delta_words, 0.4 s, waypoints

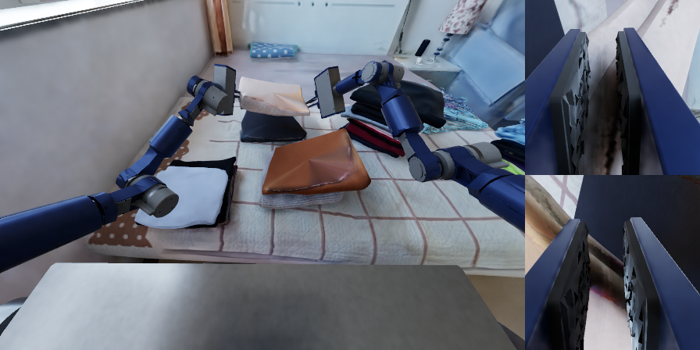R 216 368 724, -27 66 70, 27 75 -60, 11. L -101 333 731, 24 45 86, 13 -89 43, 9. Base. Camera 539, 1 76 65, 100 -2 0

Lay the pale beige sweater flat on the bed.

R left 5 up 18 near 17 ccw 1 tipleft 2 close 1 L left 5 up 16 near 16 cw 2 tipright 1 B500500501
